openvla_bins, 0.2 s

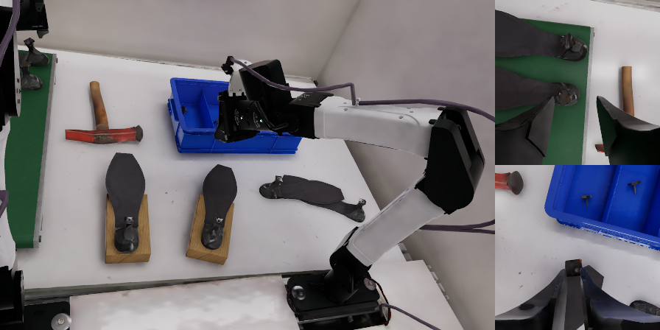R -57 -74 868, -59 -10 80, 80 -22 56, 15. L -463 -281 835, -33 -11 94, 94 -13 31, 46. Camera 715, 30 -65 -69

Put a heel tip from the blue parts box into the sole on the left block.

120 137 115 133 124 130 0 128 128 128 128 128 128 134
